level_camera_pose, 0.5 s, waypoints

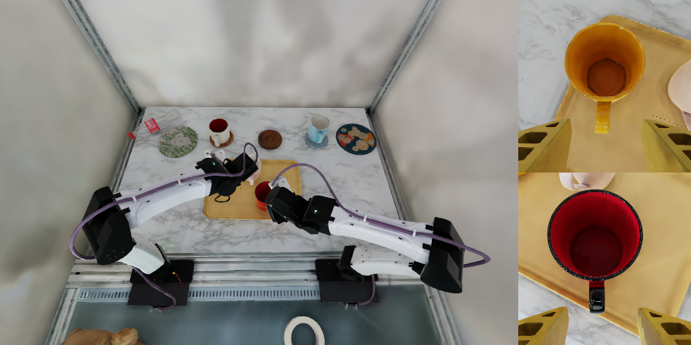R 72 725 299, -23 81 53, 89 -4 45, 45. L -128 703 387, -23 79 56, 93 2 36, 45. Camera 852, 1 86 50, 100 -1 0
R518681325477581553589496545045 L468676347477579556593502536045

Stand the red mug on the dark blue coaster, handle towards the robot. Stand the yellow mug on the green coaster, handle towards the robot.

R517695325472580553587499549046 L467693347478579557594502534046
